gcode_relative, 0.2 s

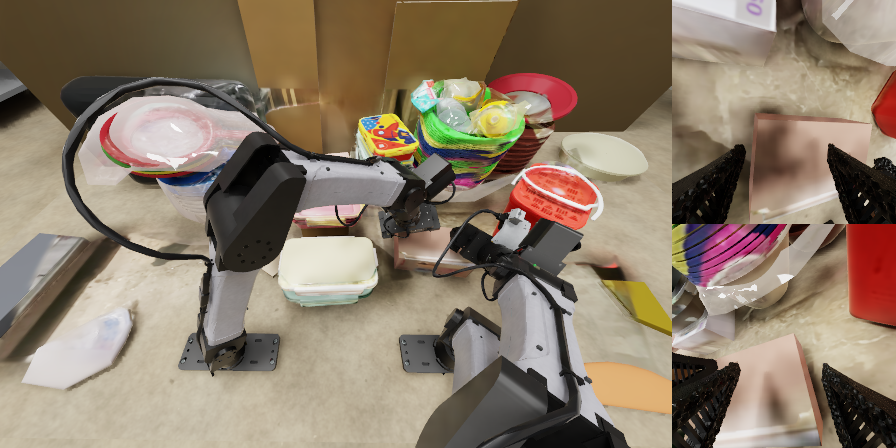R 231 -317 90, 82 -4 -58, -30 -88 -37, 87. L 277 -183 78, 32 -33 -89, -4 -94 34, 85. Camera -86 1 553, 62 1 -78, 1 -100 -1

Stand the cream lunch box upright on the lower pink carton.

T1 G91 G1 X-10.2 Y-0.4 Z37.1 A0.1 B-0.4 C0.1 S88.3
T2 G91 G1 X-14.5 Y-1.7 Z34.1 A-0.2 B0.4 C0.0 S85.7
